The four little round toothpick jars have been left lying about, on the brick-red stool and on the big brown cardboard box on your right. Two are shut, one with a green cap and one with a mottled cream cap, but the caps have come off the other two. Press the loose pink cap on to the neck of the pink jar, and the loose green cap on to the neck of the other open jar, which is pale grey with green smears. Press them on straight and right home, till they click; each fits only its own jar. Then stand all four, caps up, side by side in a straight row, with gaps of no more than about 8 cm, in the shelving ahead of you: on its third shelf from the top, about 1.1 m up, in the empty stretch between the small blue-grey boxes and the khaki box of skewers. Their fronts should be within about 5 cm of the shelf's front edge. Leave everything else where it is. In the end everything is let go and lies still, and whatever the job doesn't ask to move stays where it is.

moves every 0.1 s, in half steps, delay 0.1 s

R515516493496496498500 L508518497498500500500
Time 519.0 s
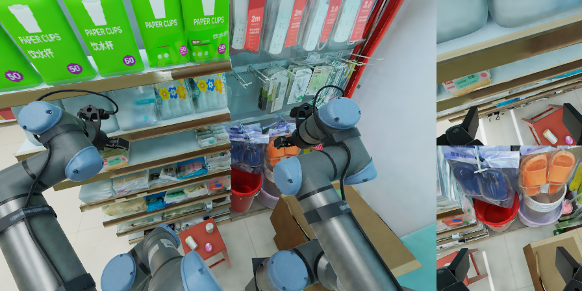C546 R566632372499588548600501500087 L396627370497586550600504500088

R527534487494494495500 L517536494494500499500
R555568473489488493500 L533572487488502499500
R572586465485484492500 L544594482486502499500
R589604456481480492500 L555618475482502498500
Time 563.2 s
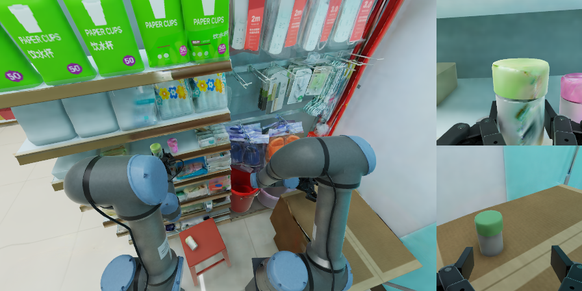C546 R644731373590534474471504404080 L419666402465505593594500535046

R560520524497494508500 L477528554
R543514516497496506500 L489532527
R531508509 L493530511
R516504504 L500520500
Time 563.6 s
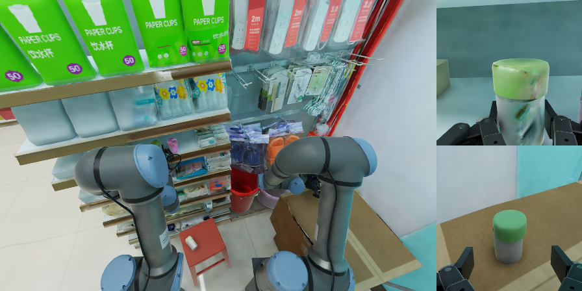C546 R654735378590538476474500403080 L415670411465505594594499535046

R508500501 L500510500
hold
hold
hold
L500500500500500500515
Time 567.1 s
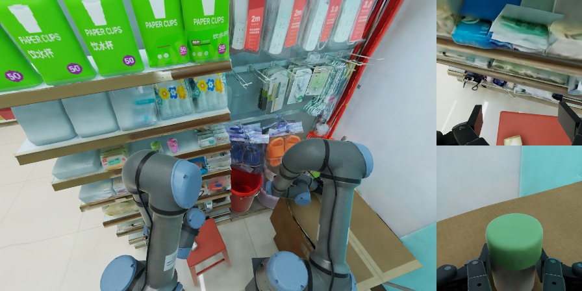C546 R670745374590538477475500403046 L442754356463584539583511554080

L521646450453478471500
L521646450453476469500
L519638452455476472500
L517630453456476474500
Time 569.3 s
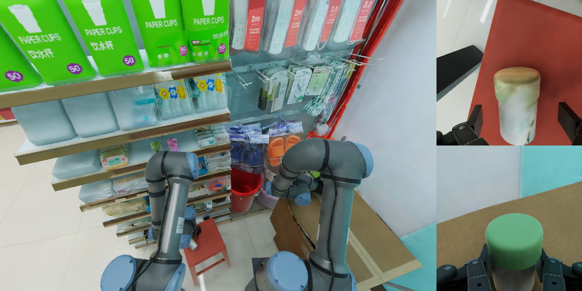C546 R670745374590538477475500403046 L448817335494598479571519568080

L496518496
L496508498
L498500500500500502460
L498500498500500502460
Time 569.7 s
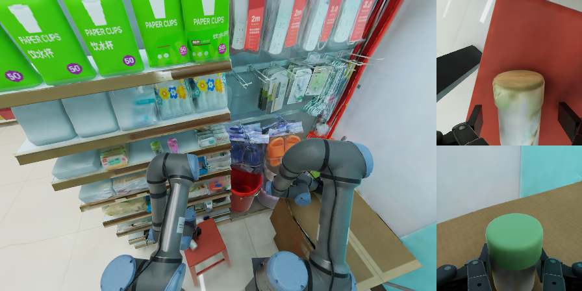C546 R670745374590538477475500403046 L448820335494598479571519568079

L500500498500500500460
L500500500500500500460
L500500498500500500460
L498500498500500500460
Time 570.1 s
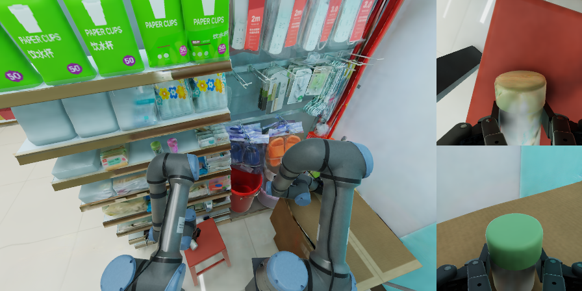C546 R670745374590538477475500403046 L448820335494598480571519568043

L500500500500500500460
L500500498500500500460
hold
hold
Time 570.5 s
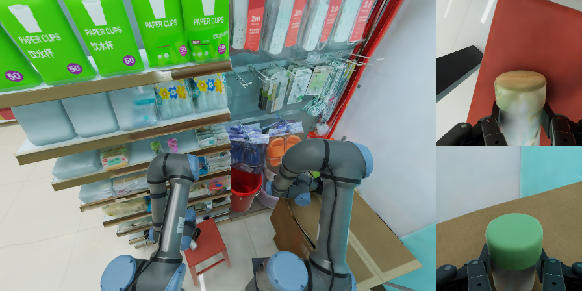C546 R670745374590538477475500403046 L448820334493598479571519568043

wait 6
R498480500 L500480500
R498460502 L500460502
R461440512498488504490 L492420517507506509490
R425438525495478508490 L485398533516512518490
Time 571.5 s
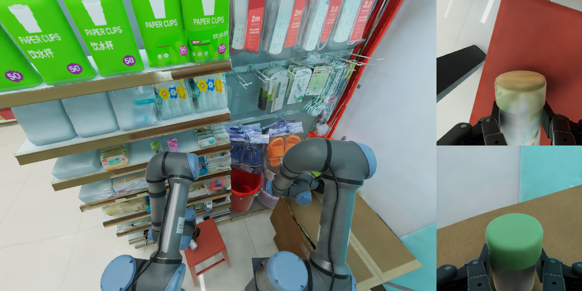C546 R670740374590538477475500403046 L447816334493598480571519568043

R386438533493466509490 L476372544526516527490
R376442534495464510490 L473366548527518529490
R364444533495458510490 L471358547531518531490
R360446531495456510490 L473356548533520531490
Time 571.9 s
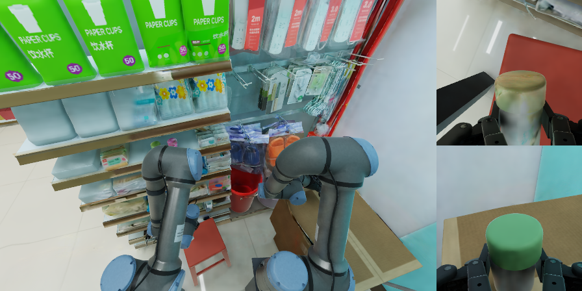C546 R651730379591542494495495400046 L443793341476597495574521563043

R361446529495454510490 L472356543535518532490
R361446529495454508490 L472356545535518532490
R361444529497452508490 L470356543535516530490
R361446529497450508490 L472354543536516528490
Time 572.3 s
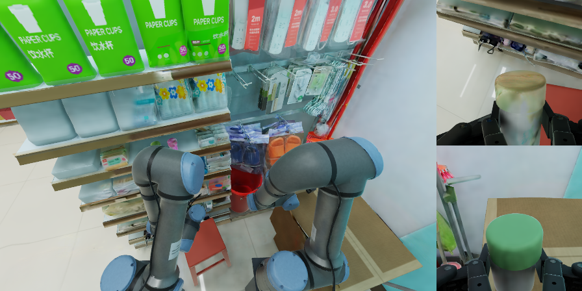C546 R625720384586547518524493403046 L438767349458589520577523559043

R361446529499448508490 L472354543536514526490
R359446529499448506490 L474352546536512526490
R357446528502448504490 L474352546536510522490
R359448529502450504490 L474352544534510519490
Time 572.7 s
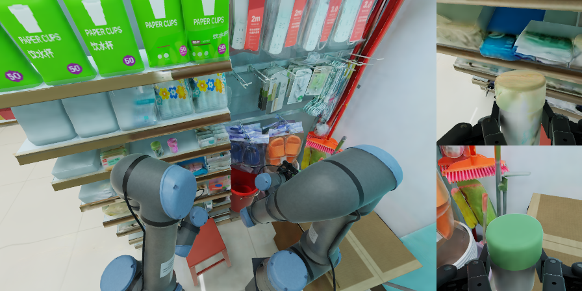C546 R600710389574551544554494416046 L433741357447574542578523557043

R357450526502450504490 L472354542535508515490
R357450524504450504490 L470354539533508513490
R356450518504450504490 L464354539531506509490
R358450516506452505490 L458356538531506507490
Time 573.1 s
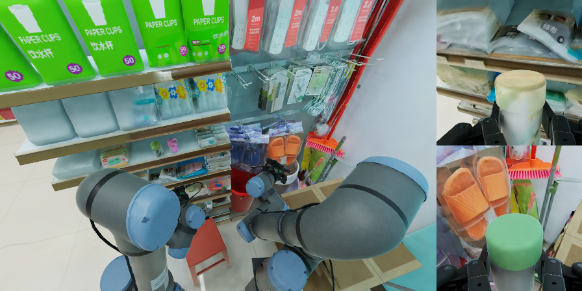C546 R574701394555552565578497437046 L428715364444558559580519557043

R356450514504452502490 L454358538532506505490
R354450512506454503490 L450360537534508505490
R355448508506454503490 L446362543536510505490
R355446506506456503490 L441366549538510506490
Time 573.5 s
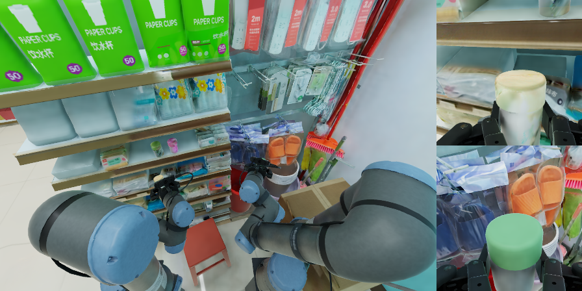C546 R548692397533550580593500463046 L420689371445543572582510556043

R355446504506458501490 L434378562537512508490
R355446502506460501490 L429388574539514510490
R355444502506462503490 L425416587533514511490
R355444504506464503490 L427440595527512511490
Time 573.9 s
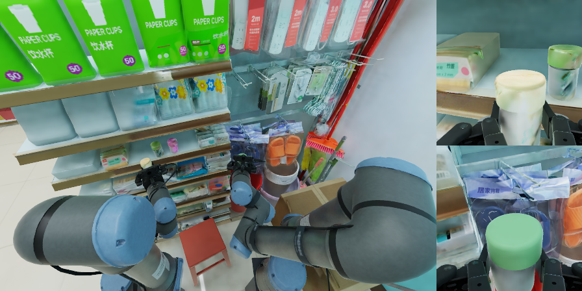C546 R522682397510547588599501488046 L408667383450521584586501551043

R353446506506466501490 L437476594515508508490
R355448508506466501490 L445496587510504505490
R356450512506468501490 L462518565
R356452516508470501490 L471524549
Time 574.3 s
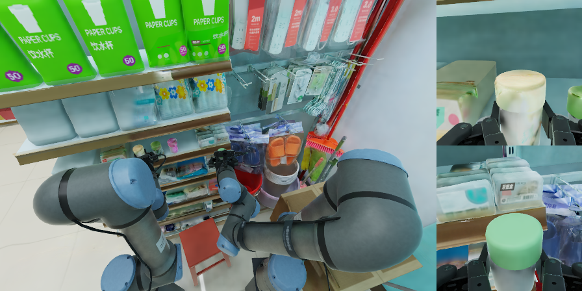C546 R496672399490544589599502510046 L397663399454510588589500546043

R355458524508472499490 L486528523
R357460528508474499490 L493526511
R371470548506478499490 L498516500
R385478563506482499490 L498508500
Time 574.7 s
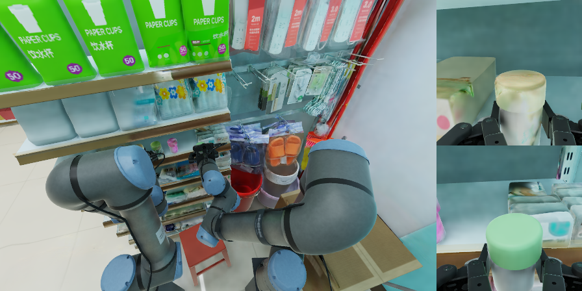C546 R470665403475540588596501527046 L395668404454510588589500546043

R420496581504490498490
R444506583504494500490
R471520568
R479524550
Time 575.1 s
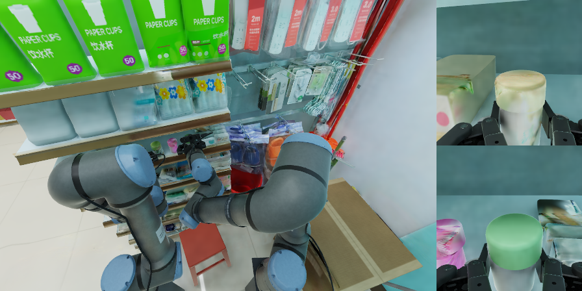C546 R456664417469537588594500533046 L395668404454510588589500546043

R490528523
R495528510
R498522498
R500522498
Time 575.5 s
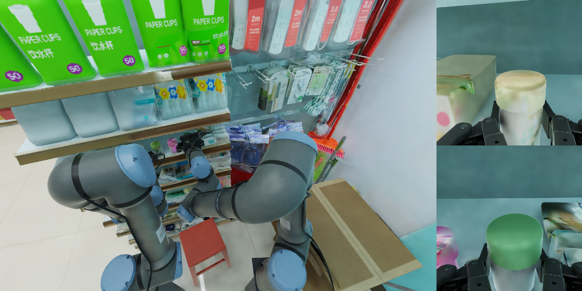C546 R454667422469536588594501533046 L395668404454510588589500546043

R500522500
R500522500
R500522500
R500520500
R500500500500500500490
hold
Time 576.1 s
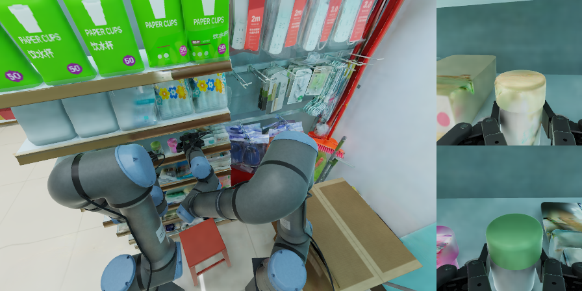C546 R454666421469536588594501533046 L395668404454510588589500546043

R500490500
R500492498
R498492498
hold
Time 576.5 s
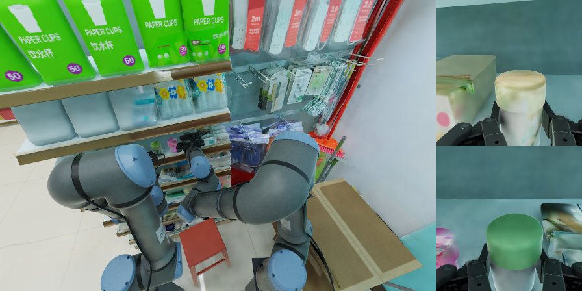C546 R454666421469536588594501533046 L395668404454510588589500546043

hold
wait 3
R490502495498506498490 L500502500
R481506490496510498490
R481512492496510498490
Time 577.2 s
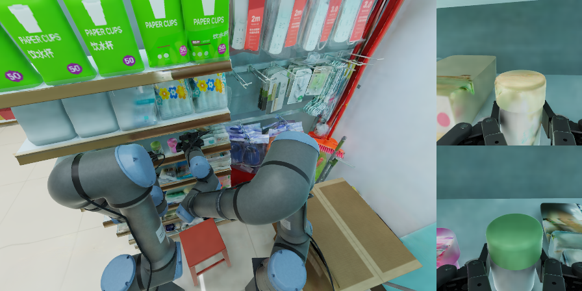C546 R453666421471537588595500531046 L395668404454510588589500547043

R488516495
R496522500
R498522500
R500516500
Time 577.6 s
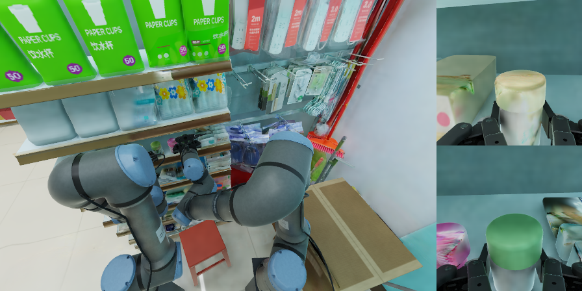C546 R451668420474538589596500528046 L395668404454510588589500547043

R500508500
hold
hold
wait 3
R502502500500500500514 L500502500500500500515
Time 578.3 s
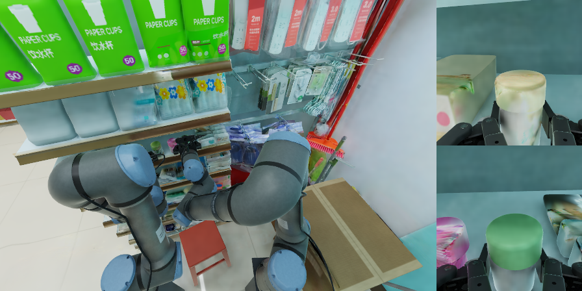C546 R451669420474538589596500528046 L395669404454510588589500547043

R502502500500500500512 L500502500500500500515
R500502500500500500512 L500500500500500500515
R500500500500500500507 L500498500500500500509
hold
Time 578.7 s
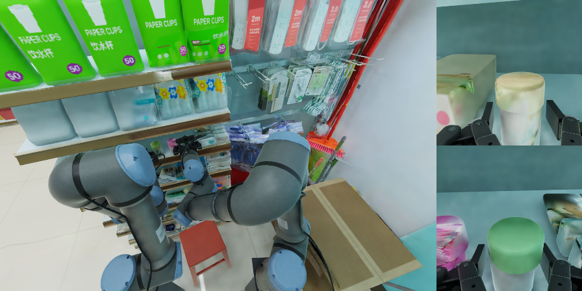C546 R451670420474538589596500528058 L395669404454510588589500547058

hold
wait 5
R506496480 L508498485
R512494461 L517496467
R520488436 L525490446
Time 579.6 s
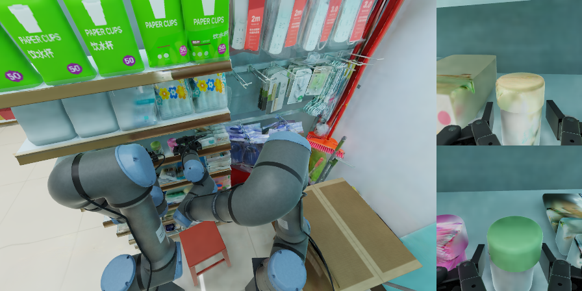C546 R452670418474538589596500528058 L395668402454510588588500547058

R527484428 L528486438
R531478425 L524484434
R533478431 L522484438
R525482446 L515486451
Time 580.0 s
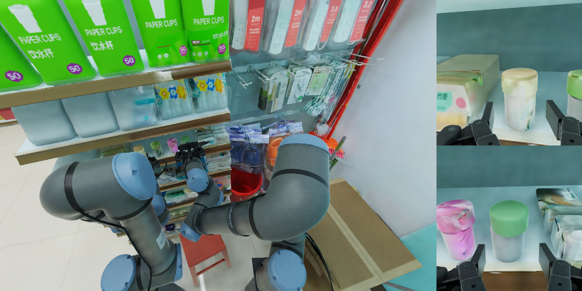C546 R457666406474538589596500528058 L400666391454510588588500547058

R520486460 L510488463
R510494481 L504496480
R505498490 L503500492
hold
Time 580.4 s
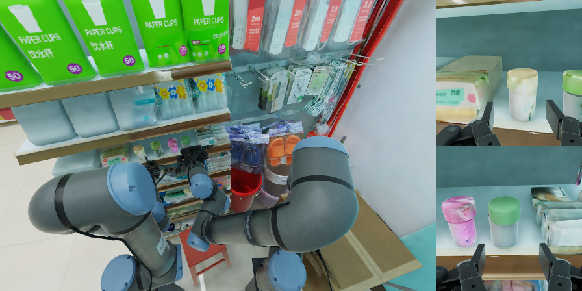C546 R460664399474538589596500528058 L401664385454510588588500547058

hold
hold
hold
hold
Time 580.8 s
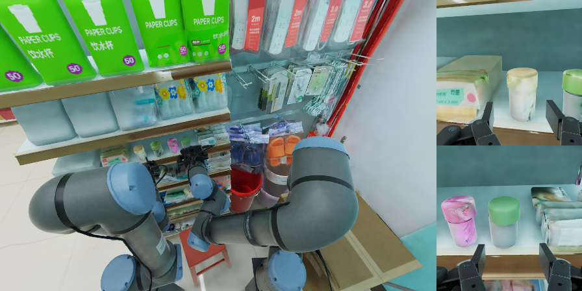C546 R460664399474538589596500528058 L401664385454510588588500547058

hold
hold
hold
hold
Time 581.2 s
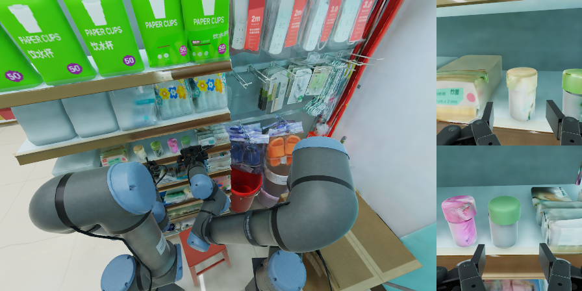C546 R460664399474538589596500528058 L401664385454510588589500547058

hold
hold
hold
hold
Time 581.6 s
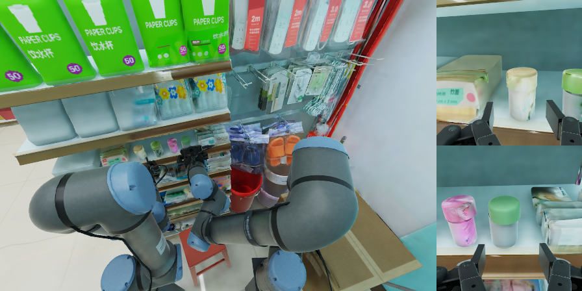C546 R460664399474538589596500528058 L401664385454510588589500547058

hold
hold
hold
hold
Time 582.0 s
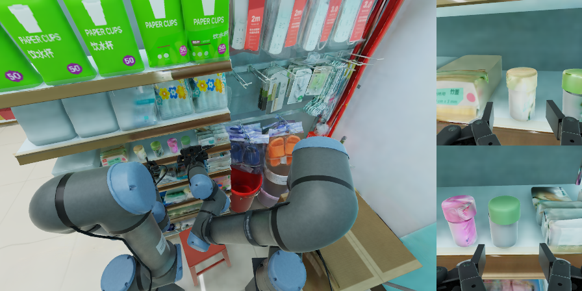C546 R460664399474538589596500528058 L401664385454510588589500547058

done
